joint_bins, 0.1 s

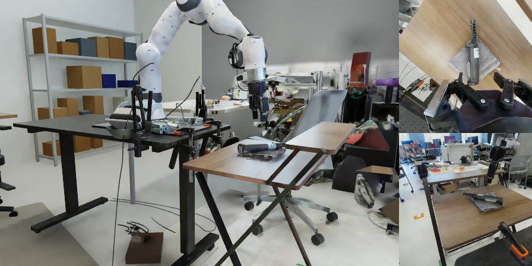R joints 33 35 -33 -114 39 143 105, 620 16 159, 8 10 -99, 74 -67 -1, 80. Camera 1121 -1170 320, -56 81 -17, 82 57 0

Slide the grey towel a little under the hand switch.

128 128 128 128 128 128 128 230
